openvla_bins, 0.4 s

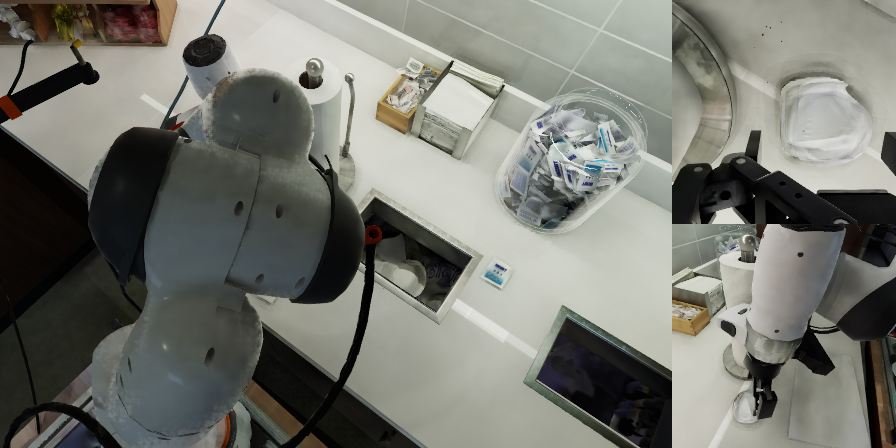R -189 -164 986, 1 30 95, -100 -6 3, 87. Camera 853, 1 -46 -89

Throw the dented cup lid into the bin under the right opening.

128 128 128 128 129 128 255
